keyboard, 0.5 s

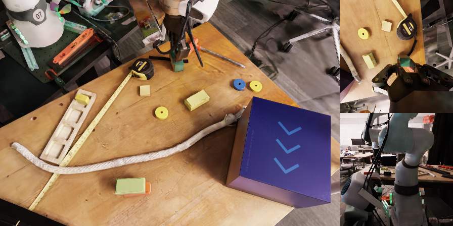R 19 528 467, 0 100 0, -31 0 95, 34. Camera 588, 0 89 46, 100 0 0

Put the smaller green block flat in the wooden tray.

> a34 r27 s27 q6 x33
